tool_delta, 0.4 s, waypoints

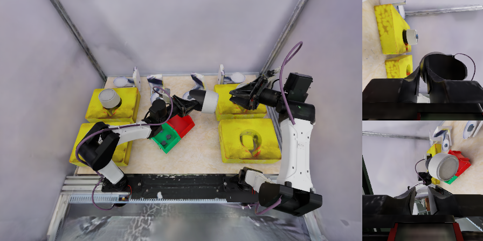R 185 478 380, -77 23 59, 25 97 -5, 35. L 45 629 448, 79 4 62, 7 -100 -2, 16. Camera 857, -3 87 49, 100 3 0

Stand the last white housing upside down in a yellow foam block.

R508510508498500502499 L485511482488500480484
